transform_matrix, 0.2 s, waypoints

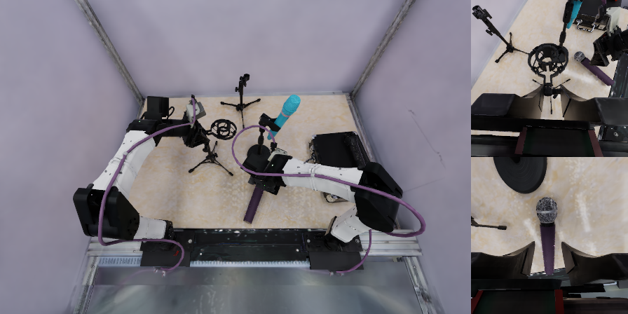R 204 -59 76, 43 -5 -90, -39 -91 -13, 59. L 337 156 227, 33 -80 -50, -92 -38 1, 37. Camera -109 18 862, 49 4 -87, 1 -100 -4
right matrix: 0.814 -0.385 0.435 0.204 -0.404 -0.913 -0.052 -0.059 0.417 -0.134 -0.899 0.076; gripper: 0.059
left matrix: 0.196 -0.925 0.325 0.337 -0.456 -0.380 -0.805 0.156 0.868 0.009 -0.497 0.227; gripper: 0.037

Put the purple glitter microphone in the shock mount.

right matrix: 0.845 -0.367 0.390 0.210 -0.389 -0.921 -0.024 -0.054 0.368 -0.131 -0.920 0.052
left gripper: 0.015
